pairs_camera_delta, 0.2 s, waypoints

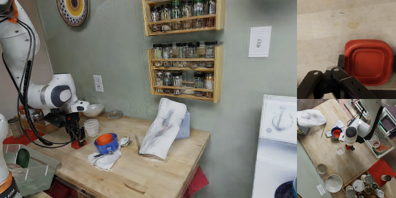R -350 215 927, 9 94 33, -76 -15 63, 68. Camera 496, -9 -94 -33

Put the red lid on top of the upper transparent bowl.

position x=+0 y=-19 z=-8 rotation rx=+0.1 ry=+0.0 rz=-0.1 grip=-39
